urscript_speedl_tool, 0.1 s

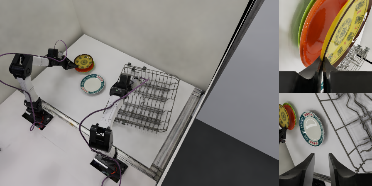R -126 1024 680, -6 70 71, 45 66 -61, 23. L -492 1196 997, 62 63 47, 48 -78 40, 3. Camera 1257, 0 85 53, 100 0 0

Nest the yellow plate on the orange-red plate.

speedl(in_tool([0.000, 0.000, 0.000, 0.00, 0.00, 0.00]), a=5) # right
rq_move(183) # right
speedl(in_tool([0.000, -0.022, 0.012, 0.02, -0.03, -0.04]), a=5) # left
rq_move(255) # left
